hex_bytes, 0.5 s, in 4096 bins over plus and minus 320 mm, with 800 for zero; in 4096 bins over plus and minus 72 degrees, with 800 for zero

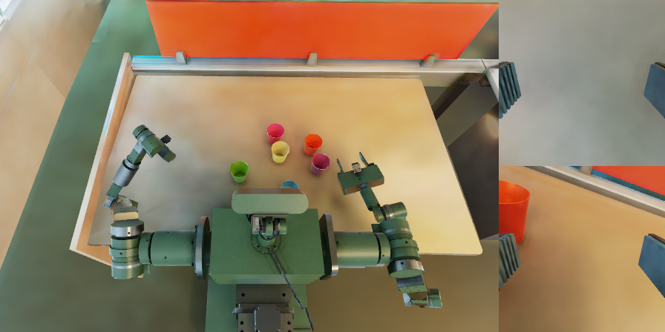R 419 1080 594, -11 30 95, 94 -26 20, 86. L -354 1108 650, 2 95 30, 73 19 -66, 86. Camera 1197, 0 89 46, 100 -1 0

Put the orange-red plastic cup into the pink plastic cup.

9737368559CD85083901D80080080080080080002E
